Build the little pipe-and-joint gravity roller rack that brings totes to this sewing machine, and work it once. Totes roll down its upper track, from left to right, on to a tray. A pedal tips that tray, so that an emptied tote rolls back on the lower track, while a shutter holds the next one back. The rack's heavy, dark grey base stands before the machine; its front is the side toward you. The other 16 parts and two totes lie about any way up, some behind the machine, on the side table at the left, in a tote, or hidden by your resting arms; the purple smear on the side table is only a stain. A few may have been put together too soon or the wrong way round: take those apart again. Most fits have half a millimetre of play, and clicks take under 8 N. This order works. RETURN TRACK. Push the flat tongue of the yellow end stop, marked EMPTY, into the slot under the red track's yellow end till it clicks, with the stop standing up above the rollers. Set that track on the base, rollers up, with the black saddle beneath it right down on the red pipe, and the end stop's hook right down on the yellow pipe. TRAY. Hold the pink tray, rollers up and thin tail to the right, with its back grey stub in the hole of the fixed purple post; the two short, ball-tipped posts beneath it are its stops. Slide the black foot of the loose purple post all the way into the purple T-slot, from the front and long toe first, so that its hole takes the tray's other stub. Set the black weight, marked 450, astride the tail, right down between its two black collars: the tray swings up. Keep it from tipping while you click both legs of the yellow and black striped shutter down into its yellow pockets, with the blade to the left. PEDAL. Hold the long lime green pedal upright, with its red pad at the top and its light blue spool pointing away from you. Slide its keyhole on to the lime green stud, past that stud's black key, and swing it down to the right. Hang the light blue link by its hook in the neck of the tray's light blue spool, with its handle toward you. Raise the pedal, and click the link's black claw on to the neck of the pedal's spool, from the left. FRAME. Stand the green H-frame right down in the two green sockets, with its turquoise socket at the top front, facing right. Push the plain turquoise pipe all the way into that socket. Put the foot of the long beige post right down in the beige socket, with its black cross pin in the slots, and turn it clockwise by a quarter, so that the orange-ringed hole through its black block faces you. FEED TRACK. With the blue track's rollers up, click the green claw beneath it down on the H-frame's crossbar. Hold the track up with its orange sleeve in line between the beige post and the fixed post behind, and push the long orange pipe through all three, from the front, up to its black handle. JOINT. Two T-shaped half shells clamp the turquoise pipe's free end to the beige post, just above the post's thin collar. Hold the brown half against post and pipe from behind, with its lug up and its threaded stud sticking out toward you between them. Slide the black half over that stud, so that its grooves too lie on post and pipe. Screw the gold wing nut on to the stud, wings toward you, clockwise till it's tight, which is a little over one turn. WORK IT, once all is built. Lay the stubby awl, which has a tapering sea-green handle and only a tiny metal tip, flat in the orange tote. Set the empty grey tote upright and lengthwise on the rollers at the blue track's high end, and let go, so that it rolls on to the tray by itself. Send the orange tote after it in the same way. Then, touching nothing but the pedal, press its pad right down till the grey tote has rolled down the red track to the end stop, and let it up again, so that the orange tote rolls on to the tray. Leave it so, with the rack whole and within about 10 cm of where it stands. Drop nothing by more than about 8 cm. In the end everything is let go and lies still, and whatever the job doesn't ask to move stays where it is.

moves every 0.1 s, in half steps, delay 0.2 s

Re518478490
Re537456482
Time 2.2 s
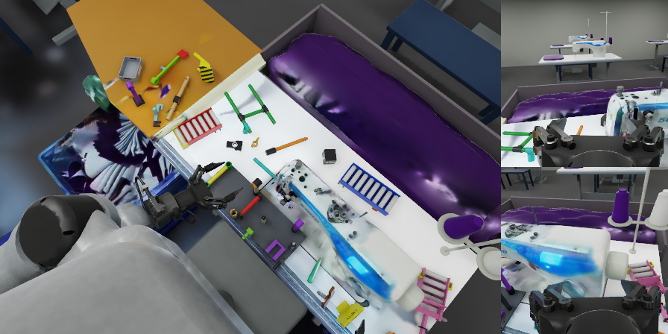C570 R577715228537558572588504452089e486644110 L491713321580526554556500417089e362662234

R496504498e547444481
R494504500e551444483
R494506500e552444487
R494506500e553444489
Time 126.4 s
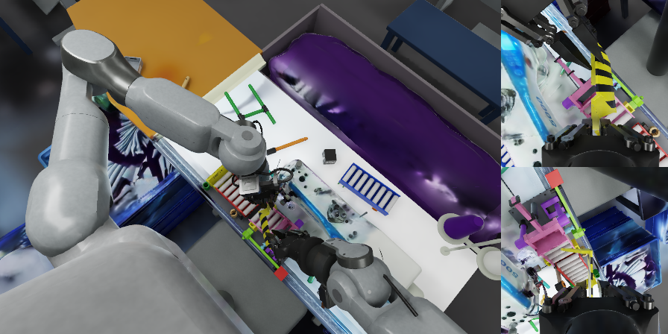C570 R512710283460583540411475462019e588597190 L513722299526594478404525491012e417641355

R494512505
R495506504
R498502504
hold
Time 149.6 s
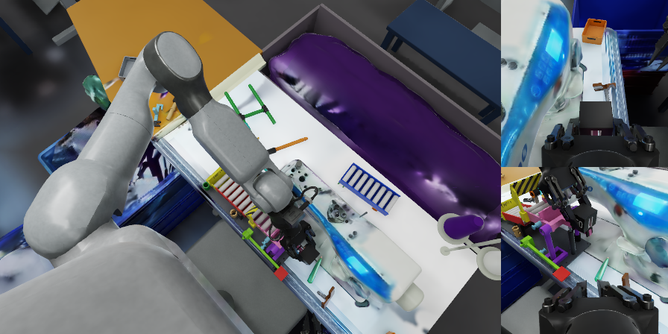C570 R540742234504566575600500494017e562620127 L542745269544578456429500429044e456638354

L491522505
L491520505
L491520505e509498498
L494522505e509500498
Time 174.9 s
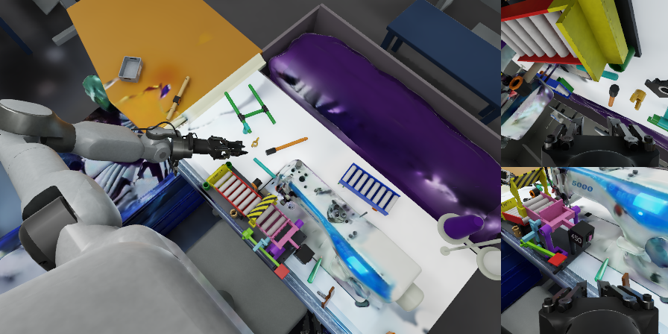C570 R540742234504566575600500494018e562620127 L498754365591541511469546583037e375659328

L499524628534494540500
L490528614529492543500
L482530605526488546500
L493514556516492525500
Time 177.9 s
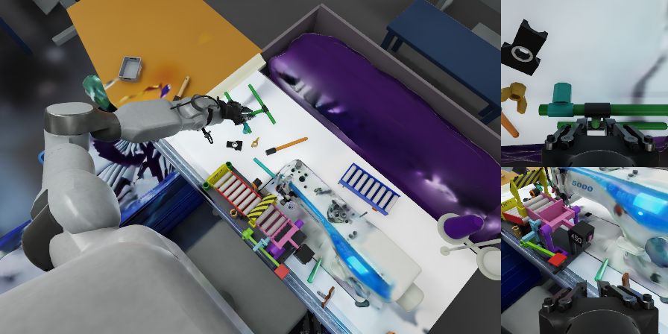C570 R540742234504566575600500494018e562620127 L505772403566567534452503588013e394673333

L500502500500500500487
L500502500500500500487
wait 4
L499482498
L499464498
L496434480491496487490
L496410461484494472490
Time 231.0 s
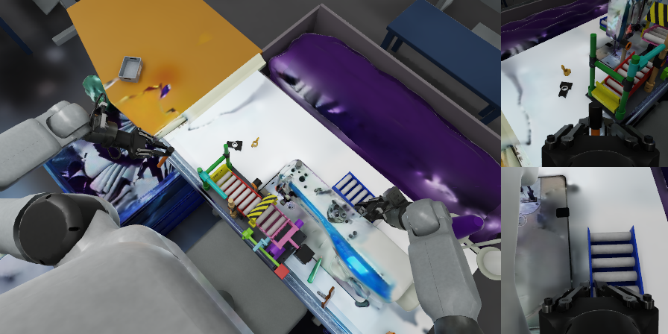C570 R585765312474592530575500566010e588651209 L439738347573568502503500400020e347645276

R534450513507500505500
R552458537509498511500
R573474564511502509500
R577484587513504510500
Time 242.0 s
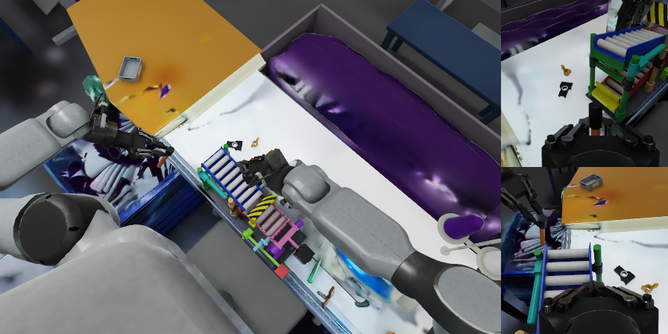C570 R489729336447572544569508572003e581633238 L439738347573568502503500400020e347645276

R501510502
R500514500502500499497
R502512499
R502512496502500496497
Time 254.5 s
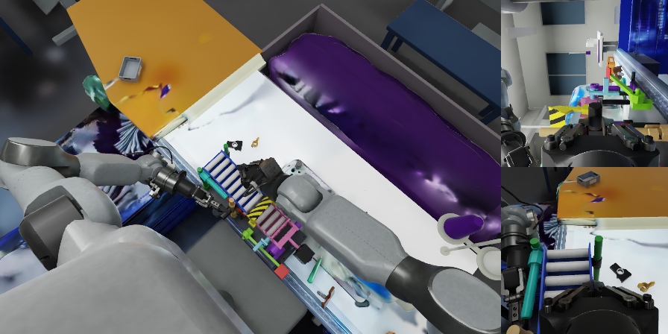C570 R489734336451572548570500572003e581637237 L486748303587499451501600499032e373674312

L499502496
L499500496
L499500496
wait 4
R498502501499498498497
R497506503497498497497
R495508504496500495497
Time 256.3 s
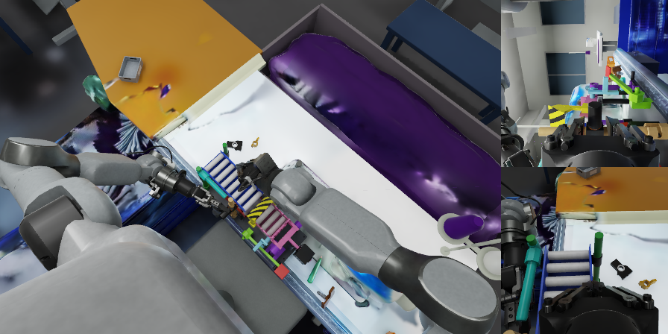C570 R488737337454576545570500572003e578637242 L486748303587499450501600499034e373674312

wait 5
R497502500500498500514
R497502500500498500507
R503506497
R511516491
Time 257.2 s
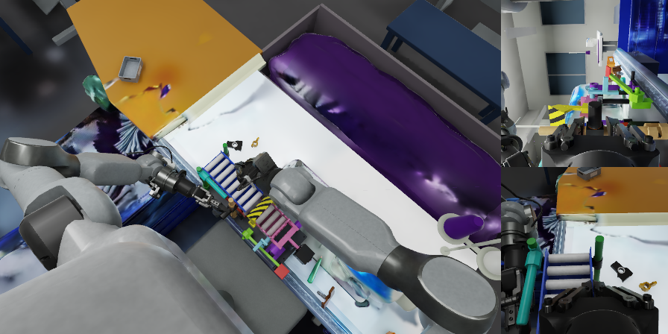C570 R486735338453575546569500572010e578637242 L486748303587499450501600499034e373674312

R506512492
R503508495
R503504497
R503504497
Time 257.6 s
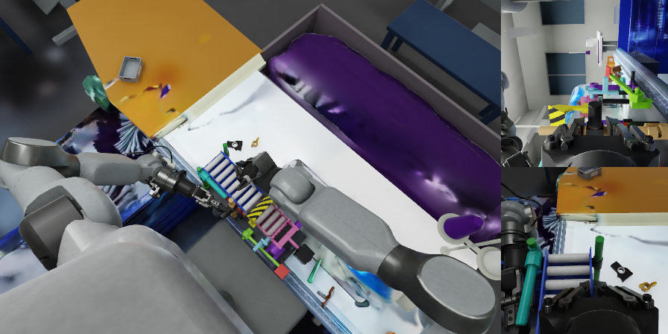C570 R487736338453576545569500572010e578637242 L486748303587499450501600499034e373674312

hold
hold
hold
hold
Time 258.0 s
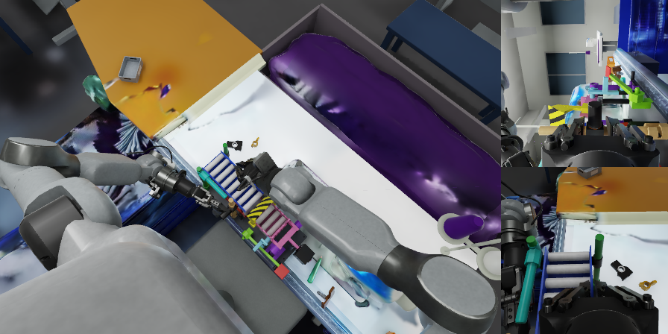C570 R487737337453576545569500572010e578637242 L486748303587499450501600499034e372674312

R503492497500502500519 L487500506500500500506
R506482495502502499519 L474500512500500500506
R517462486503500500513 L450508527497494505500
R527448477 L434510540494488508500
R525422455515494505500 L426516542479476518500
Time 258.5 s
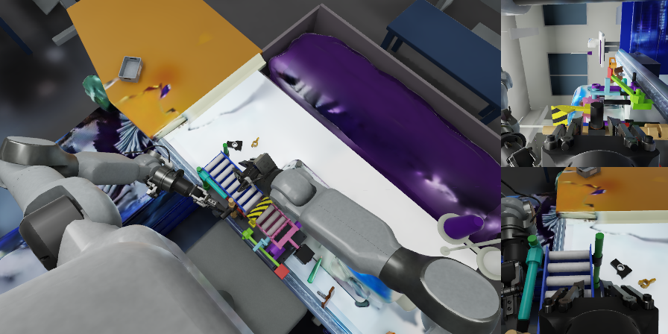C570 R488734335453576545569500572028e580635238 L481748304587498451501600497039e371671312

R512400437529486509500 L427516541468464527500
R525416413536472508500 L425514530465464536500e463414516
R543434400541460505500 L431502530463468537500e476398536
R570470398534458494500 L441496532466472540500
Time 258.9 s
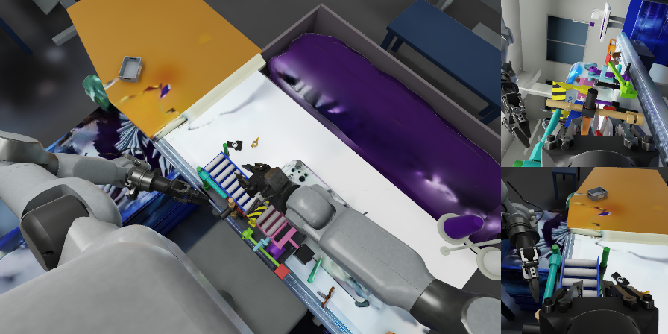C570 R490716323443564551559488580028e588628222 L466751314596507473486596475039e365659315

R580492403532456488500 L451494534467472541500
R585510412527452482500 L465488546470472542500
R591524419522454476500 L475490548468472543500
R589528429519454470500 L487492553468474543500
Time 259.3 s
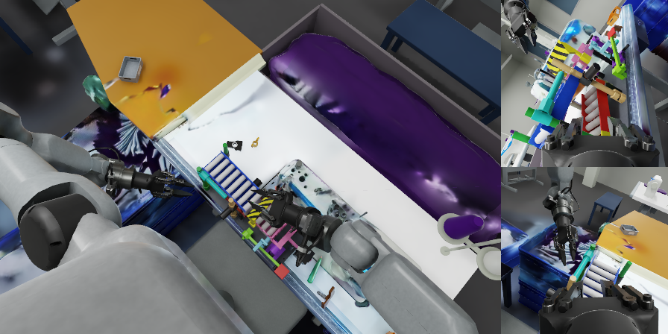C570 R502713301428556541524465590028e593622200 L454751324594532492469579447039e369636327

R584534428518456466500 L493498553468474543500
R577532434516458460500 L509504566466472540500
R572530433512460456500 L520510572464470538500
R563526438512462453500 L547516589466472534500
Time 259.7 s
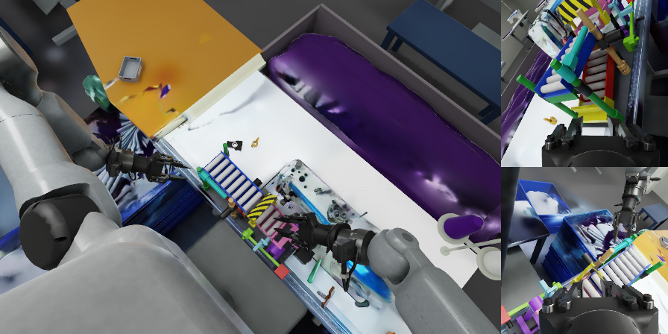C570 R522722283435572523477452585028e593617191 L451752340577563502464546419039e388615344

R559526439511464451500 L566524596466474531500
R554528438508470448500 L579530601471476528500
R551528440507472447500 L584536602474480525500e542530522
R545532438506476445500 L589538598474480528500e567540529
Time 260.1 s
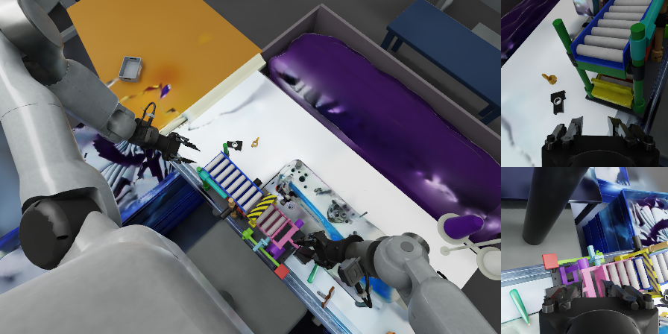C570 R535729272459590516444461573028e592613186 L461758355562579498474518405039e402610350

R546540440504480444500 L591536604474478528500
R539552435502482443500 L563518564488490513500
R539564435500486442500 L520506530
R528576434494488447500 L494506502
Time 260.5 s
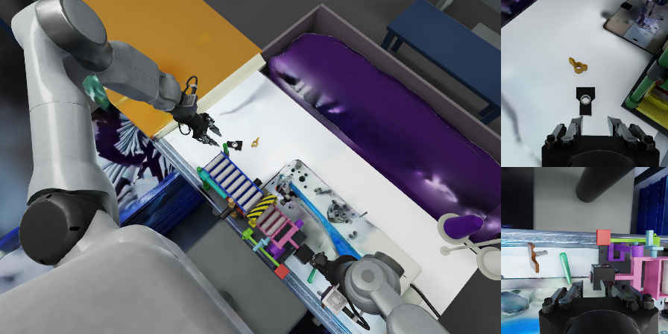C570 R549738261500599517423489563028e592612187 L477764372549587491484498401039e414615355

R522582436490492451500
R515576450490494458500 L501500504
R503570461490494467500
R502558472491494474500
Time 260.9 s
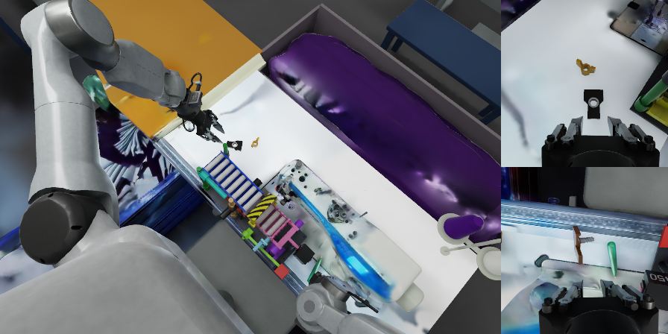C570 R559751250537592515424521561028e592621206 L476765372548587491485498401039e416616356

R500550479493494480500
R498528489495496488500
R493512495
R496502501
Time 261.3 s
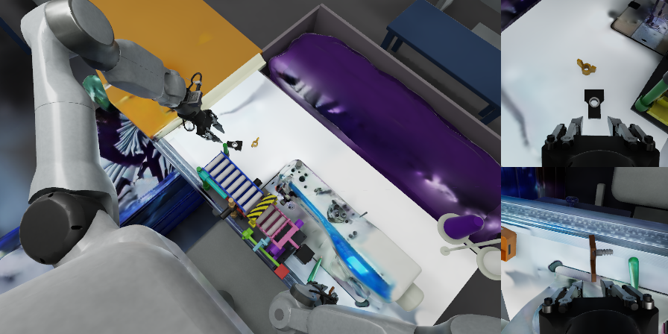C570 R560760246551585511427536558028e588633222 L476765372548587491485498401039e416616356

hold
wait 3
R504508502 L506514498
R507518502499502498500 L513526497
R510524502 L517534496
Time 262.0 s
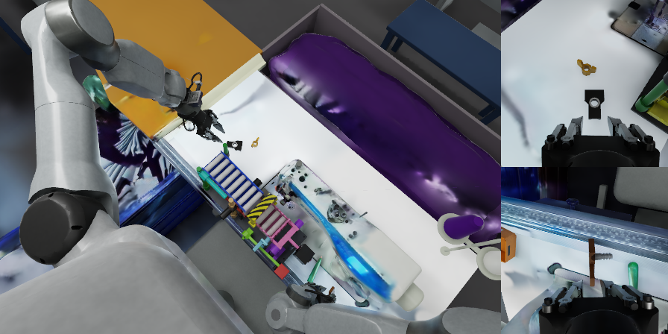C570 R560761246551585511427536558028e587635224 L477766372548587491485498401039e417617356

R508524503 L519534497
R511522504 L516532497
R511520501 L516528497
R510514499 L511522498
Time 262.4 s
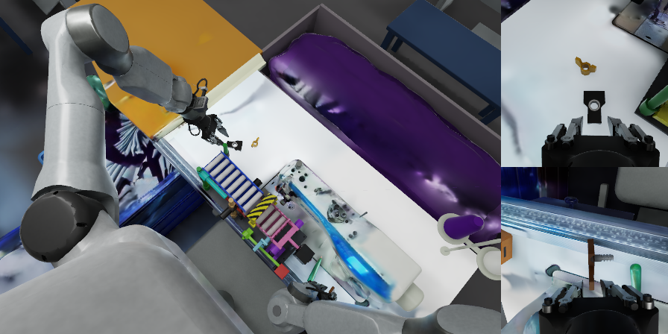C570 R562765247552585511427537558028e587637225 L480772371548587491485498401039e422622357

R507512499 L510518499
R504508499 L506512500
R503506500 L506506500
L503502500
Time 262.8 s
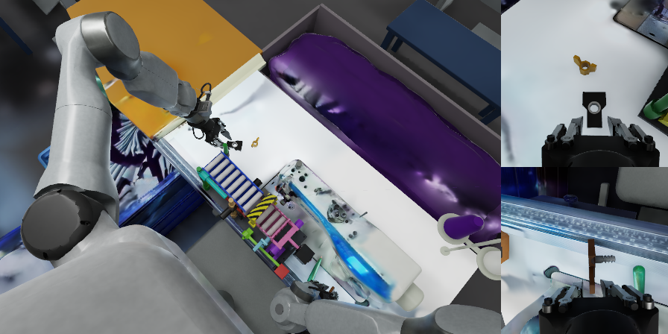C570 R564768247552585510428537558028e587638225 L482776370548587491485498401039e425626358

hold
hold
hold
R499500498499500498471 L501500502500502500461
R499500498499500498471 L500500500498502501461
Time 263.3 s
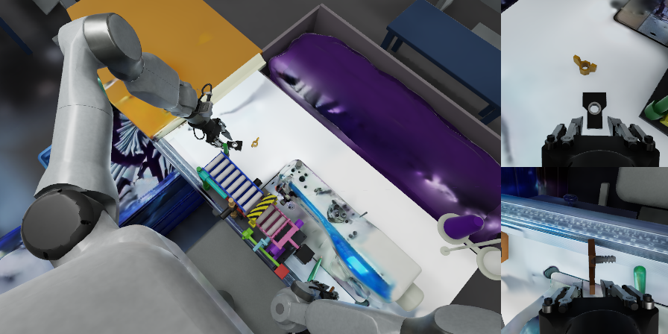C570 R564768247552585510428537558023e587638225 L482777370548587491485498401033e426626358

R498500501500500500482 L500500500500500500473
R501500502500500500493 L500500500500500500478
R501500502500500500493 L500500497498500501478
R501500502500500500493 L500500500500500500478
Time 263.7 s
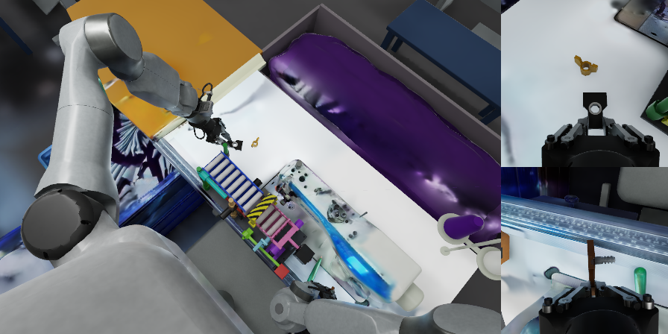C570 R564768246552585510428538558007e587638225 L483777371548587491484498401022e426626358

hold
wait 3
R501482502 L500490500
R500464500 L500482500
R485430510500500506493 L497462500
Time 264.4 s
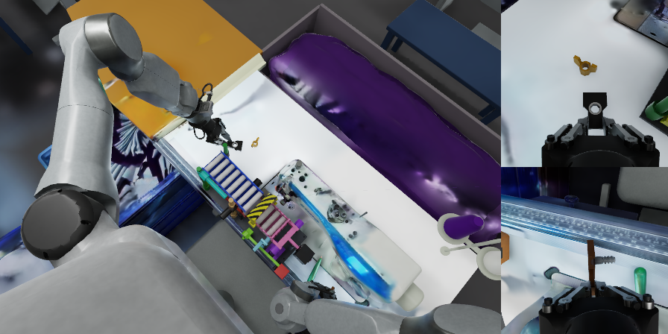C570 R564767247552585510427538558007e587635224 L483776370548587490484498401022e425625358

R470406520499500514493 L495446497
R454390542501500523493 L499462498
R446386551501502528493 L499488496
R448382563504502526493 L493502495
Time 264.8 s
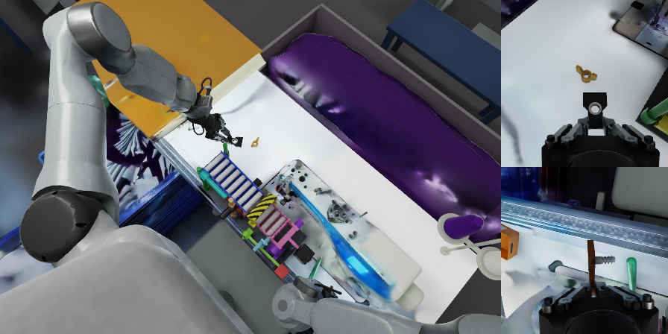C570 R557752248542590507424532556007e589623219 L484768371549587491484498401022e422620357

R452382567505500525493e495406454 L493502498
R451386569507498523493e490414458 L494500500
R456384572508498522493 L494500500
R451386569508494522493
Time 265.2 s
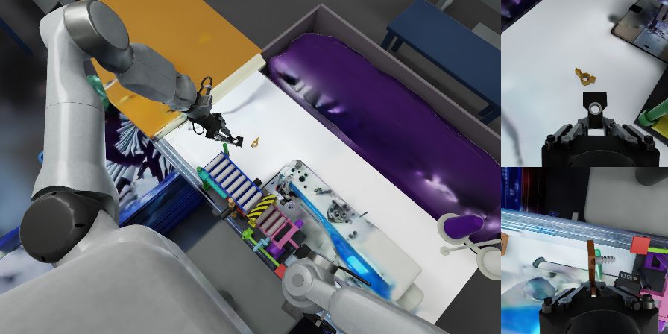C570 R544730258523597506419516556007e589606209 L483768371548587491484498401022e422619357

R452386570511494522493
R445390568514492522493
R444392567517488523493
R436398563522482529493
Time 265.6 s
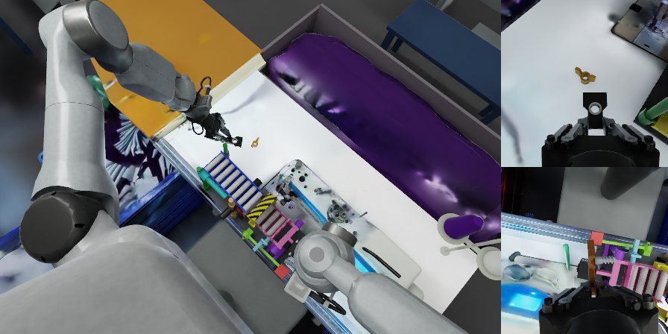C570 R532708270504599511415497552007e588597201 L483768370548587491484498401022e422619357

R433400563527478532493
R432416556534472531493
R431428554539468530493
R434452543541466526493e515556453
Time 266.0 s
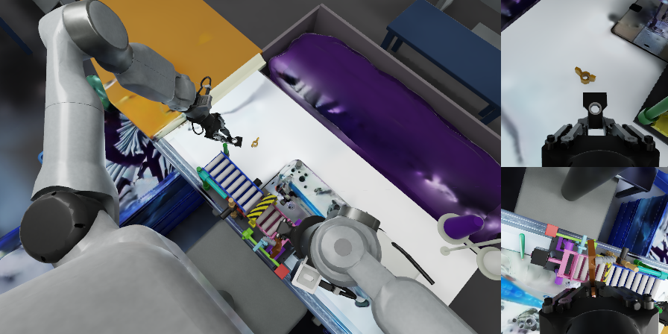C570 R516689283478593528410469532007e588598191 L483768370548587491484498401022e422619357

R440466544544464523493
R443486541543462516493
R447498546543462510493
R446520551540460500493
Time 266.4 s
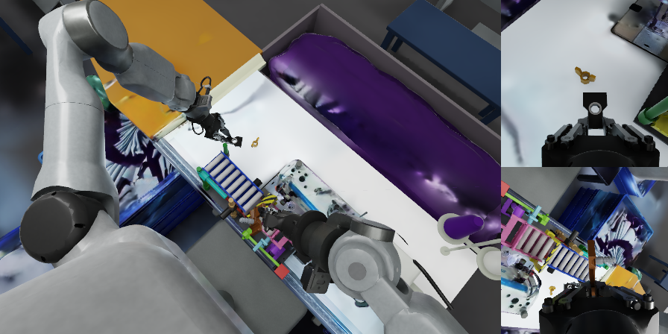C570 R503681294454576547413452493007e591609186 L483768370548587491484498401022e422619357

R450536556540460492493e507530570
R446562560533458477493e499504609
R452590557524458464493
R451594550514464461493
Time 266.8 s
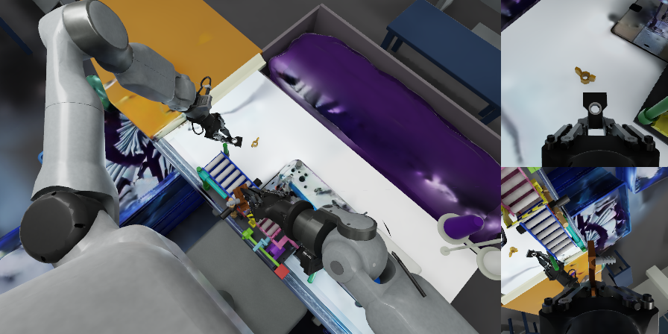C570 R494687306445565553417467454007e592618197 L483768370548587491484498401022e422619357

R457596539504472462493
R464580528502480469493e461470620
R471566522500486476493e460466600
R484554511497488479493
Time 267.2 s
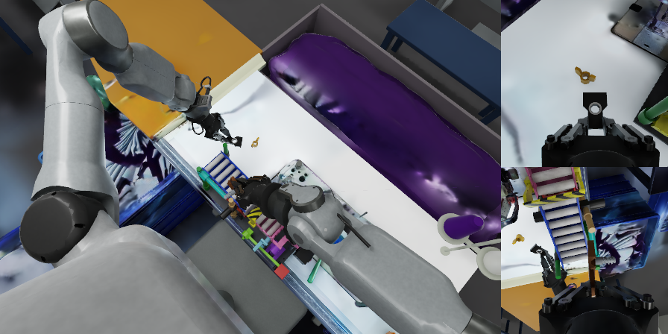C570 R487704316452574547423491437007e588617220 L483768370548587491484498401022e422619357

R486542512498490483493
R488536510500494484493
R489536509500494487493
R490522503499496493493e481488530
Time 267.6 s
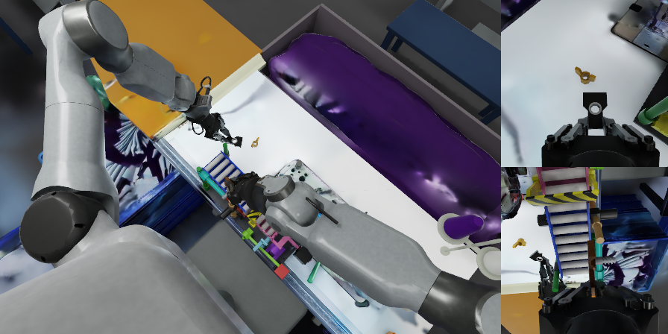C570 R485714318460581543427500432007e582613233 L483768370548587491484498401022e422619357

R496508501e489486515
hold
hold
hold
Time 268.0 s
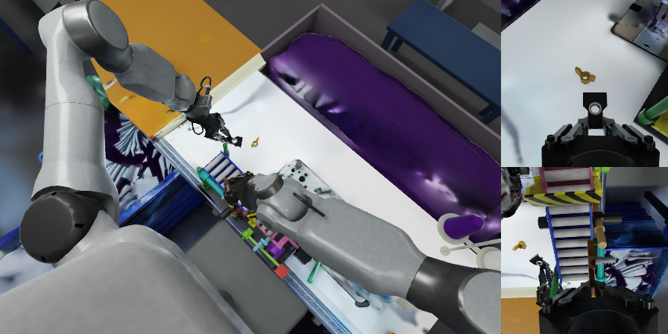C570 R484716318462582542428502431007e580612238 L483768370548587491484498401022e422619357

hold
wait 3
R500504500501498502493
R499510498
R500514497501500502493
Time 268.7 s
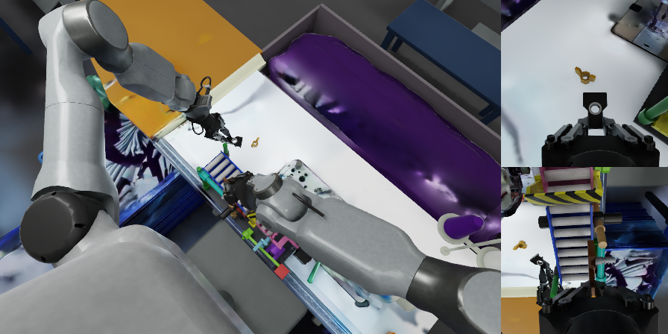C570 R483716319461582543428502430007e580612238 L483768370548587491484498401022e422619357

R500510500
R502510499
R500510500
R502514499
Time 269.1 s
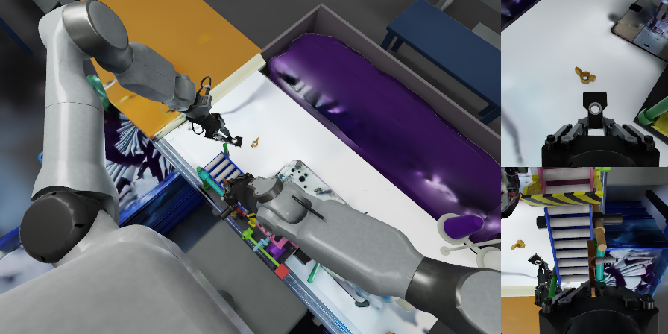C570 R483719318460581543428502430007e580614238 L483768370548587491484498401022e422619357

R500510500
R500510500
R501512502
R503514500
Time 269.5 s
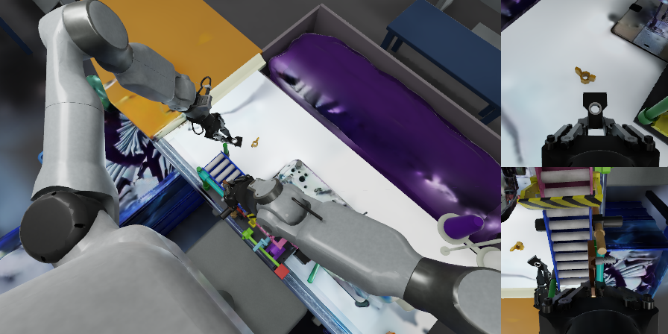C570 R483720318460581543428502430007e580615238 L483768370548587491484498401022e422619357

R502510499
R500510500
R500512500
R502514499e506520495
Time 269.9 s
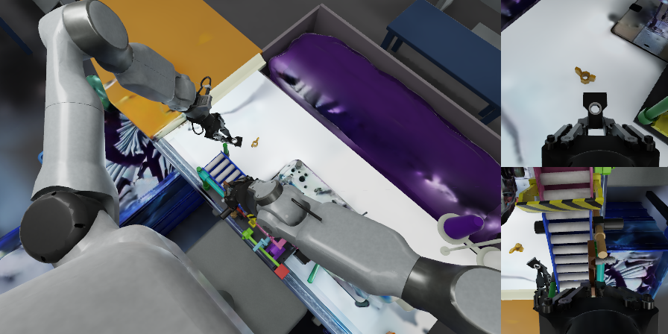C570 R483722318460581543428502430008e580616239 L483768370548587491484498401022e422619357

R502510499e508520493
R501508502
R503508503
R503512503
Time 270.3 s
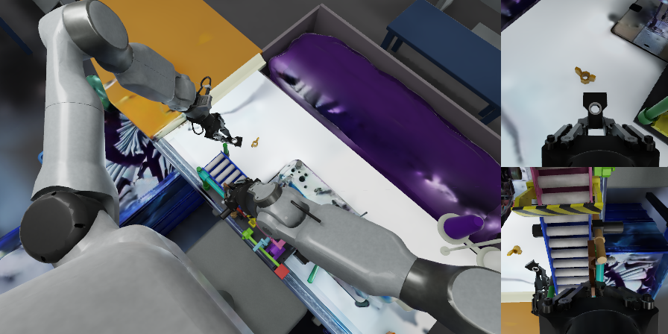C570 R483725318460581543429502430008e580619239 L483768370548587491484498401022e422619357

R501510502
R499508498
R495508497
R493510495
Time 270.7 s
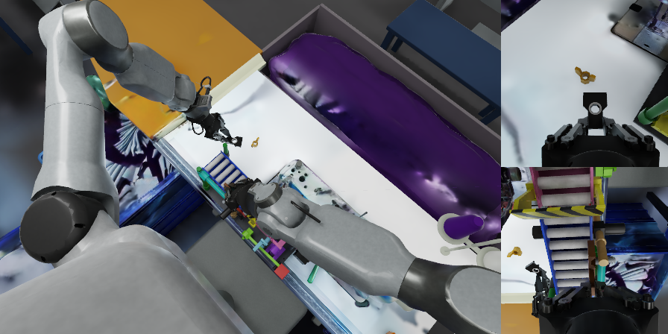C570 R484726318461581543428502430008e580620239 L483768370548587491484498401022e422619357

R491506492
R489502491e505516496
R489500491e505516496
R490498495
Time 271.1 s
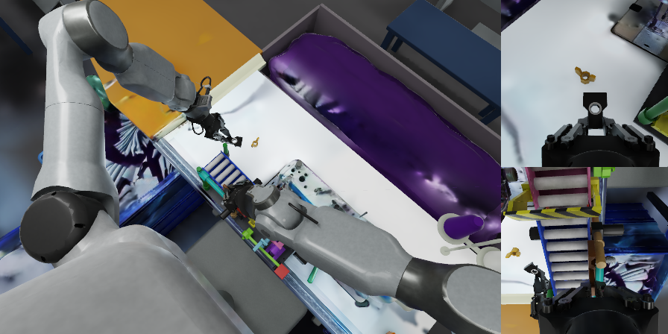C570 R482727316461581543428502430008e580622239 L483768370548587491484498401022e422619357

R496500498
hold
hold
hold
